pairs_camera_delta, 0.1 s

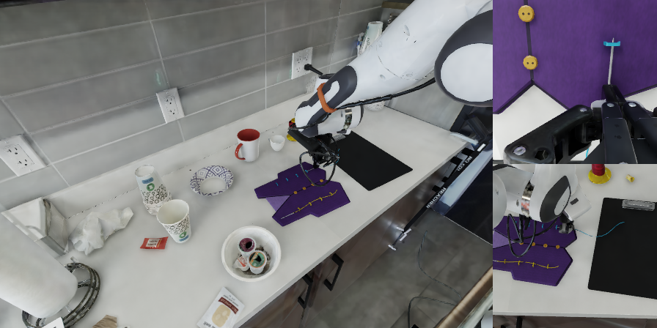R 266 5 910, 7 76 65, -45 -56 70, 1. Camera 631, -6 -76 -65

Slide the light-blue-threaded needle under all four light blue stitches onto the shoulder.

position x=-9 y=+3 z=-4 rotation rx=-0.1 ry=-0.1 rz=+0.0 grip=-1
